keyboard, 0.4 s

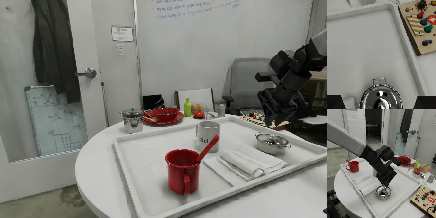R 382 215 581, -9 82 57, 99 0 16, 34. Camera 316, -1 25 97, 100 3 0

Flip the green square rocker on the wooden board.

> d26 r5 w41 i2 e7 j1 x9
